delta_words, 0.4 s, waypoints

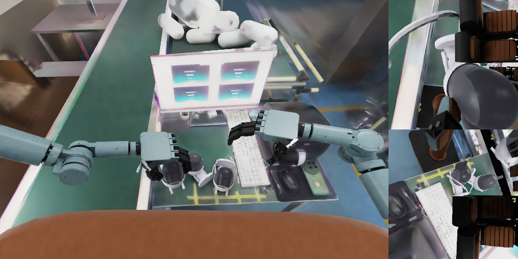R 204 533 327, 2 99 -17, 68 -14 -72, 123, tips -78 -50 122, -114 -187 106, -91 -203 100, -14 -81 60, 5 -91 52. L -91 597 284, -15 98 -15, 82 20 54, 66, tips -69 71 108, -89 155 115, -64 163 113, -12 83 61, 8 91 52. Base. Camera 803, -1 79 62, 100 1 0

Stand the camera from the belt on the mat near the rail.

R right 0 close 1t500499500i500500500m500500500r500500500l500500500 L left 1 down 23 away 1 tipaway 0 close 46t500500500i500499500m500499500r500500500l500500499 B500500500
